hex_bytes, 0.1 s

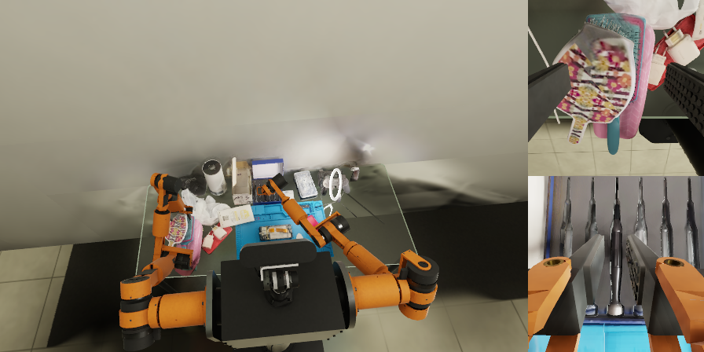R -34 1396 800, -5 87 49, 100 1 8, 19. L -405 1234 570, 2 100 -1, 100 -2 7, 73. Camera 1440, -2 84 54, 100 3 0

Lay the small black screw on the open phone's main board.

8267FD7CB800800800BB7800800800800800800000
